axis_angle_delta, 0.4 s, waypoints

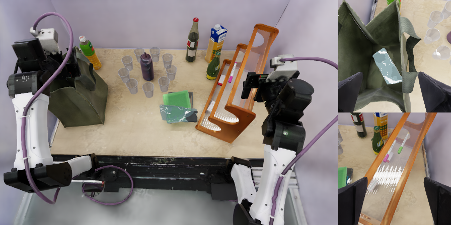R 254 -336 369, 97 -3 -24, 0 -100 9, 90. L 322 372 339, 83 17 -53, 18 -98 -3, 90. Camera -144 -34 890, 46 1 -89, 2 -100 0

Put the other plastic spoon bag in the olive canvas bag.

right rotation: -0.04 -0.86 0.50 0.1
left position: -0.4 -13.9 -0.8; rotation: 0.12 0.27 -0.96 29.2; gripper: 9.0
